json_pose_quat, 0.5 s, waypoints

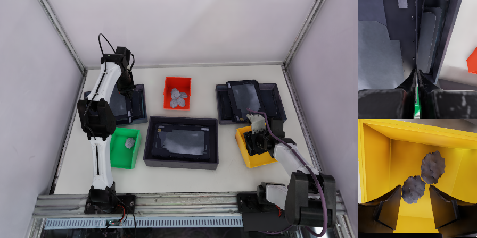R 235 -302 25, 51 19 -84, 35 -94 0, 51. L 475 259 109, 24 6 -97, 21 -98 -1, 2. Camera -174 -1 953, 52 3 -85, -1 -100 -3
{"right": {"position": [0.235, -0.302, 0.025], "rotation": [0.052, -0.943, -0.171, -0.281], "gripper": 0.051}, "left": {"position": [0.475, 0.259, 0.109], "rotation": [0.017, -0.987, -0.105, -0.123], "gripper": 0.002}}

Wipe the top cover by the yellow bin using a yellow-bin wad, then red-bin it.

{"right": {"position": [0.235, -0.302, 0.024], "rotation": [0.050, -0.943, -0.172, -0.281], "gripper": 0.052}, "left": {"position": [0.478, 0.259, 0.114], "rotation": [0.016, -0.986, -0.104, -0.132], "gripper": 0.000}}
